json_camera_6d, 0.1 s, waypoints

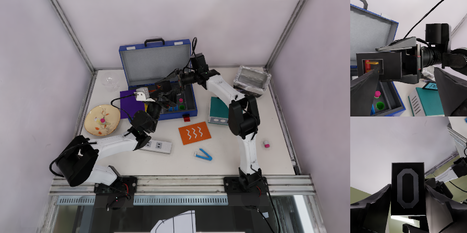R -47 -143 899, -96 19 20, 26 88 39, 46. L -40 -113 845, 25 -94 24, 78 5 -62, 84. Camera 962, -3 -50 -86
{"right": {"position": [-0.047, -0.143, 0.899], "rotation": [0.104, -0.424, 0.900, 0.260, 0.885, 0.387], "gripper": 0.046}, "left": {"position": [-0.040, -0.113, 0.845], "rotation": [-0.571, -0.338, -0.748, 0.783, 0.051, -0.620], "gripper": 0.084}}

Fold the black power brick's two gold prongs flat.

{"right": {"position": [-0.046, -0.143, 0.896], "rotation": [0.089, -0.427, 0.900, 0.267, 0.881, 0.392], "gripper": 0.000}, "left": {"position": [-0.045, -0.113, 0.848], "rotation": [-0.564, -0.336, -0.754, 0.793, 0.035, -0.609], "gripper": 0.084}}
